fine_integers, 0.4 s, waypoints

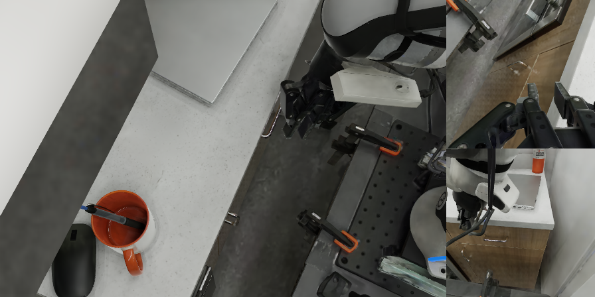R 314 -7 212, 13 56 -82, 77 46 44, 21. Camera 294 311 1058, 13 -27 -95, -90 -43 0
31421,-693,21222,-12799,-25620,-8833,2116

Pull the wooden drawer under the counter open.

31740,-5096,11098,-18858,-24374,-11804,2168
